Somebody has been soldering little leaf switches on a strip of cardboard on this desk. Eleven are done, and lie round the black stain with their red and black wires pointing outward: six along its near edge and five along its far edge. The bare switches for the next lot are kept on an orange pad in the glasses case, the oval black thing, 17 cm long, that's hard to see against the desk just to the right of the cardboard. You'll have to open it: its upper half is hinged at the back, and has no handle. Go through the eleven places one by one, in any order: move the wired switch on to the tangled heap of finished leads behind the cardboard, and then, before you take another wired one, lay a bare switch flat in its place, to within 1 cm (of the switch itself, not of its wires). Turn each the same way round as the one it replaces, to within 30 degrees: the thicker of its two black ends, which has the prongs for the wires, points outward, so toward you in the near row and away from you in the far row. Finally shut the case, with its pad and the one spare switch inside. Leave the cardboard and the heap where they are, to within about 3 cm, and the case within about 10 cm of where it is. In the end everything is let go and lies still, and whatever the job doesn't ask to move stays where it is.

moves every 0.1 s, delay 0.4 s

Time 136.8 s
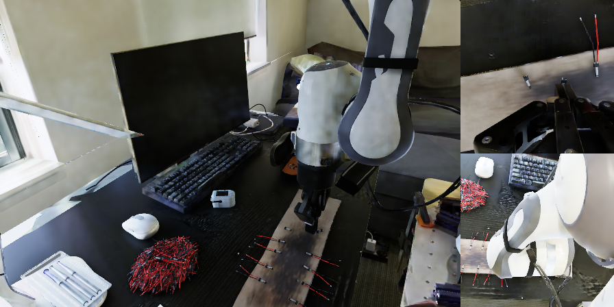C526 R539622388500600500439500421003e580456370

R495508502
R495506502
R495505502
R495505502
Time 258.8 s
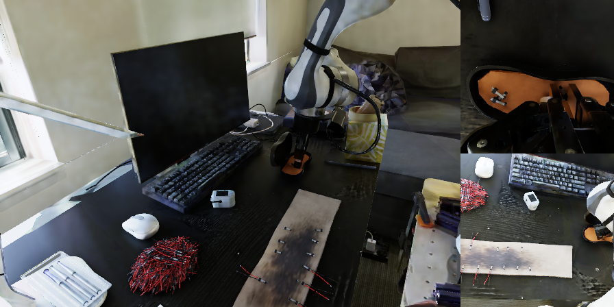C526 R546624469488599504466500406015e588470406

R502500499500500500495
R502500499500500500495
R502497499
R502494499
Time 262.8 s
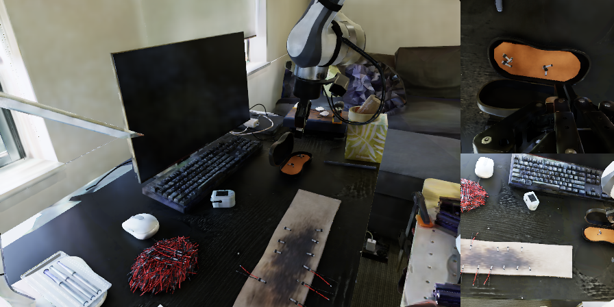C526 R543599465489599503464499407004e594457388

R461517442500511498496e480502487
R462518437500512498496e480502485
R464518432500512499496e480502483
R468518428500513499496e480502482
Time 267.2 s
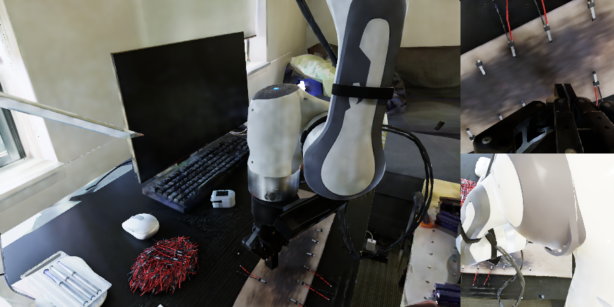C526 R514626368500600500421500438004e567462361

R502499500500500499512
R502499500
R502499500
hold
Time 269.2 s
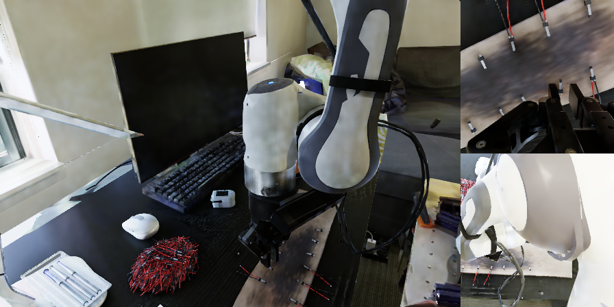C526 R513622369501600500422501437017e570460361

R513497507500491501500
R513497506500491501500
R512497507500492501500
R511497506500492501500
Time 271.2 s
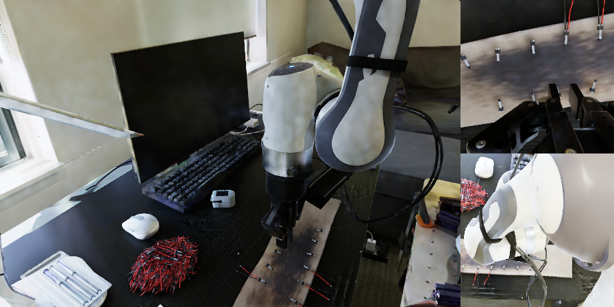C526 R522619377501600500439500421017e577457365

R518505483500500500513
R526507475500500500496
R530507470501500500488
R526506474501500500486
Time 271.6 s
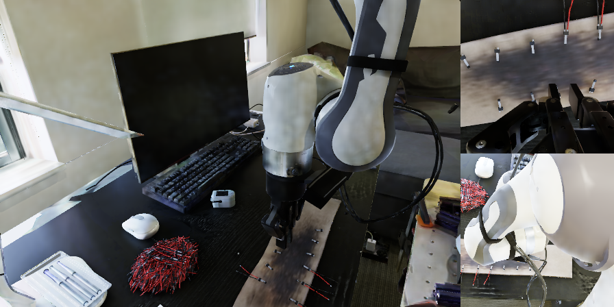C526 R522619377500600500439500421020e577457365

R520505481501501500495
R511506491
R505508499
R501510503
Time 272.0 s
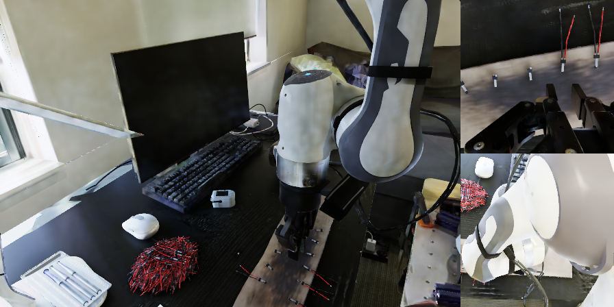C526 R529622369501600500440500420017e577457363

R500513503
R500514503
R500513502
R499512502
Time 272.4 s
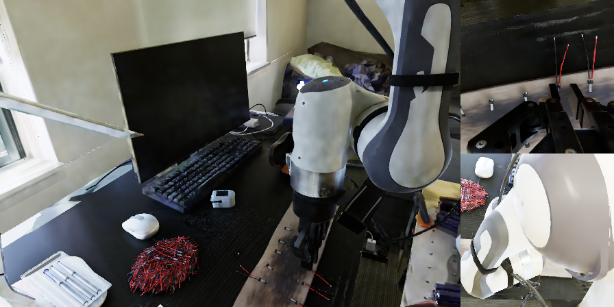C526 R532623366500600500439500421017e576457361

R498510503
R497508503
R496507503
R496506503
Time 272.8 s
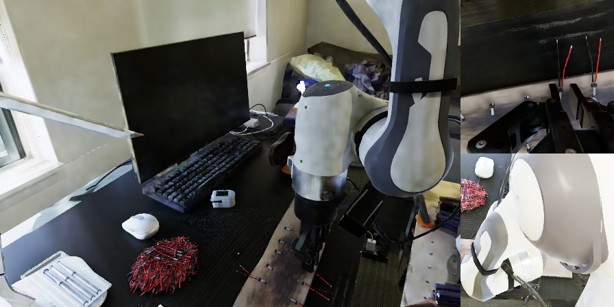C526 R533625366500600500439500421017e574458361

R496506503
R496506502
R496505502
R497503501500500500483
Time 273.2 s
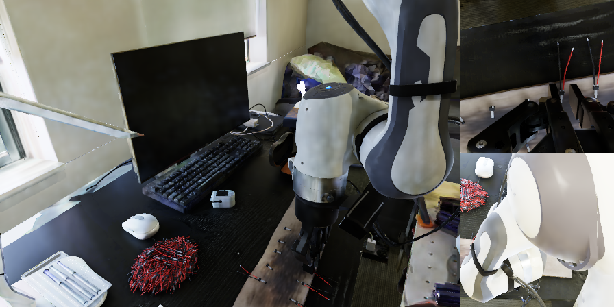C526 R533625366500600500439500421017e573459361

R499502501500500500483
R500500500500500500486
R500500499500499500495
R500500499500499500495
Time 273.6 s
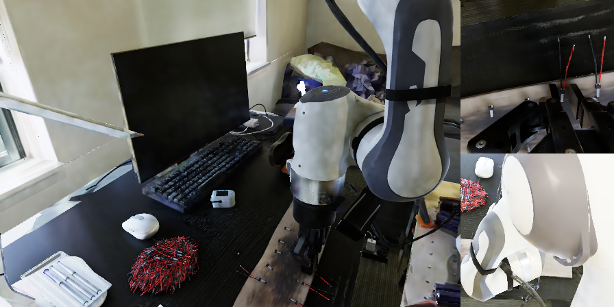C526 R532627367500600500439500421014e572460361

R500500499500500500495
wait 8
R501497500
R501494500
R501486500
R501478500
R497471502
R496466503
R499471503
R502478502
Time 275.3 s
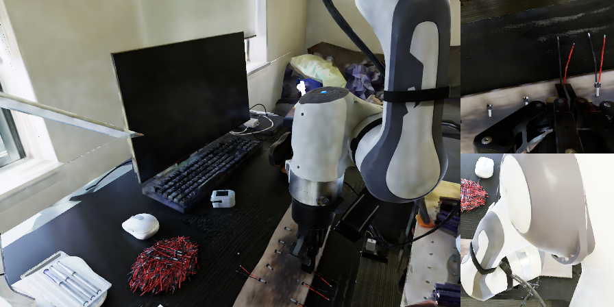C526 R532626367500600500439500421004e572459361

R505485502
R508490501
R509492500
R509492500
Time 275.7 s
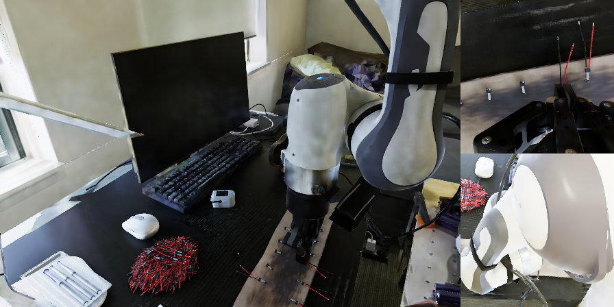C526 R529621367499600501438500421004e577456361

R507492501
R505493501
R503495501
R502498500
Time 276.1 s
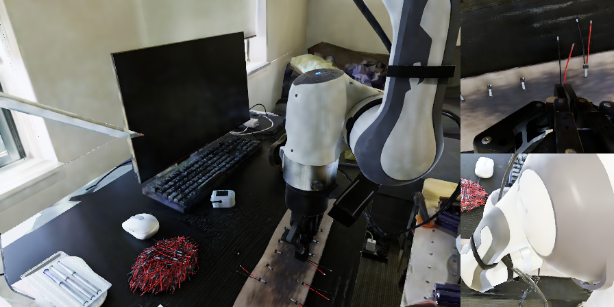C526 R529620367500600501438500421004e580455361

hold
hold
R499502500
R498502500
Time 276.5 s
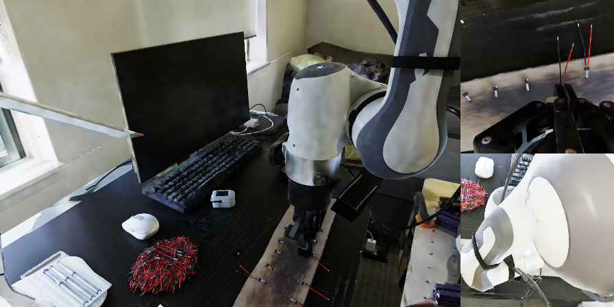C526 R531618367500600500438500421004e582454361

R498502500
R498502500
R498502500
R498502500
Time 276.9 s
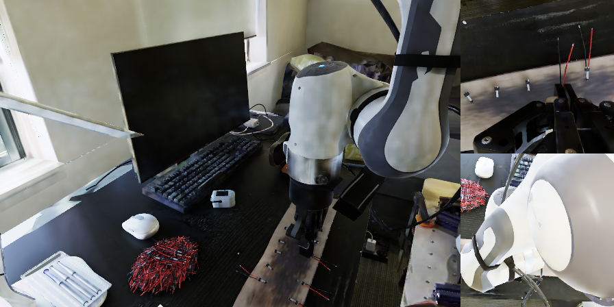C526 R531617367500600500439500421004e583454360

R498502500
R486501501500498500495
R474499502500497500495
R463498503500496500495
R458498504500496500495
R456499505500496500495
R457500505500496500495
R457501505500496499495
R457501504500496499495
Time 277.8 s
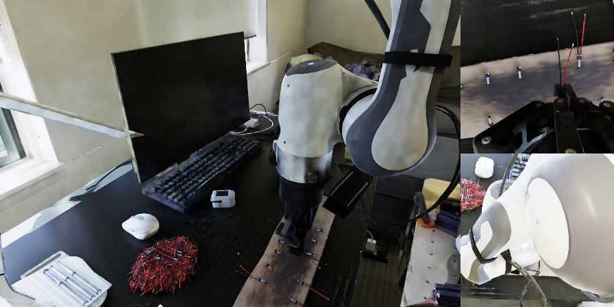C526 R523616368499600501441500419004e581454361

R457501504500495499495
R456501504501495500495
R457502505501495500495
R457503505501496500495
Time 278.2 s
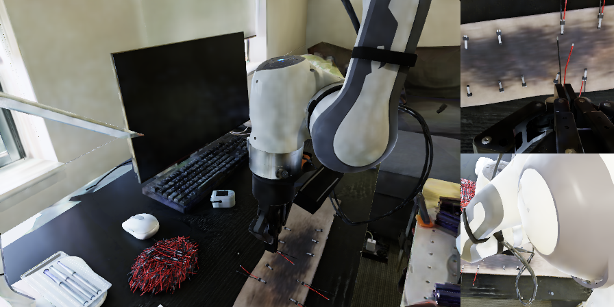C526 R511614369498600501445500417004e577456361

R457505505501495499495
R456506505501495499495
R455507505501495499495
R455507506501495499495
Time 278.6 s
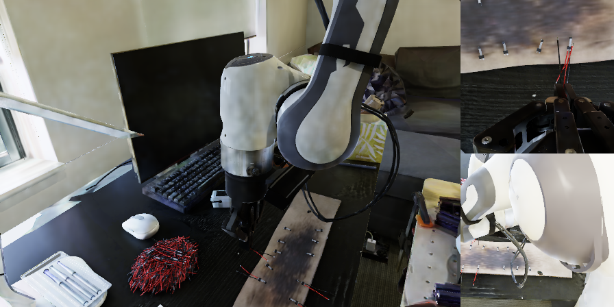C526 R499613370497600501448499414004e573459362

R455508506501495500496
R455508507501495500495
R455508507501495500496
R455508507502494499495
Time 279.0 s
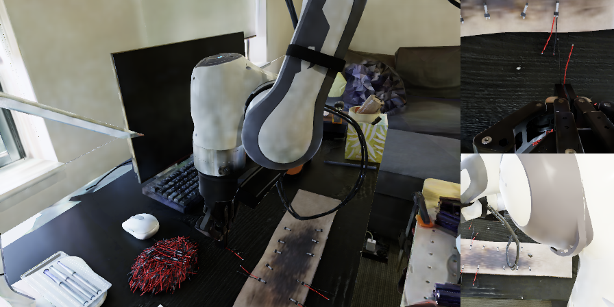C526 R487613370496600501452499412004e567463362

R455510508502494499495
R455512508502494499495
R456514508502495500495
R459515508502495500495
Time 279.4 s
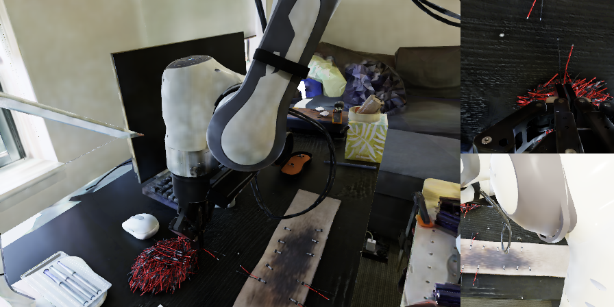C526 R475613371495600501456499410004e561467363

R466514507502496499495
R477514507502497499495
R486514506502498499495
R493513506
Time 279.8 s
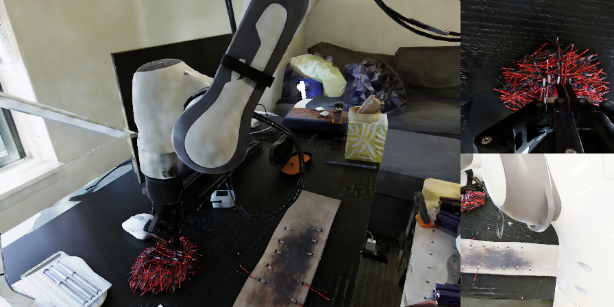C526 R463615372494600501460498408004e555473364

R496511506
R497508505502498499521
R497505505502498499521
R497504505502499500520
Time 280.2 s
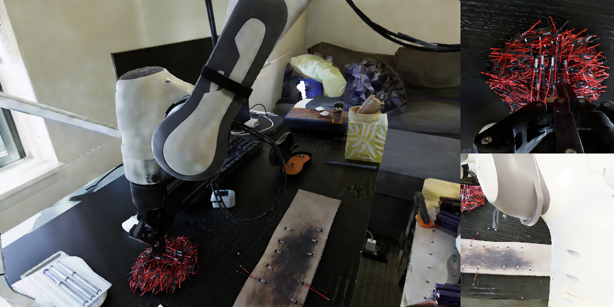C526 R458618372495600501461498408004e552477365

R498504505502499500511
R498500505
R498495505
R498487503
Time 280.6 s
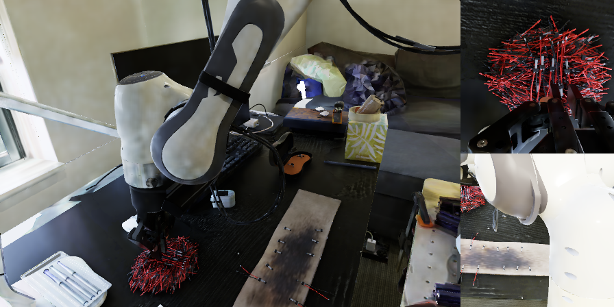C526 R458619372495600500461498408023e551478365

R499480501
R501482501
R503485500
R505490501
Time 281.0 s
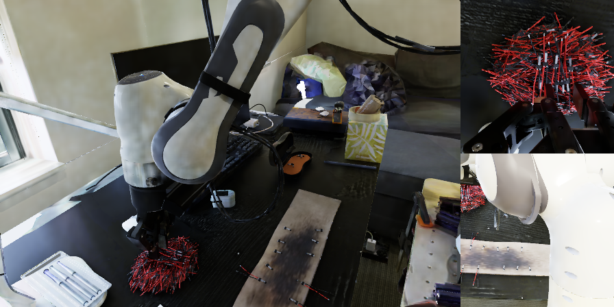C526 R457618373494600501463499407026e551478365

R505494501
R506495501
R506495500
R505495500
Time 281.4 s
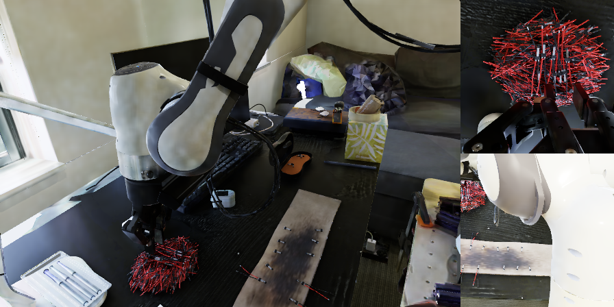C526 R456615373494600502463499407026e552477365

R505496500
R505497499
R504499499
R503500499
